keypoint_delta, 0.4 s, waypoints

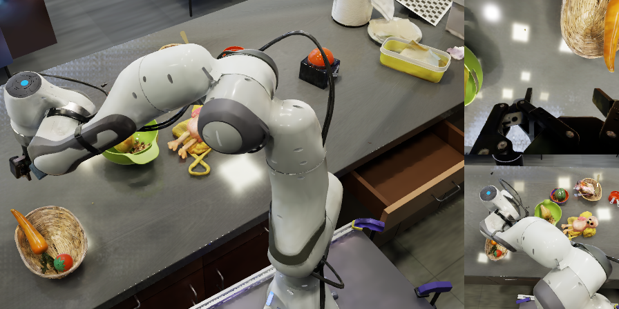R -476 950 841, -19 96 21, -70 1 -71, 88. Camera 1118, 0 73 68, 100 0 0

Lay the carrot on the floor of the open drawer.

R462497388497498502493496507
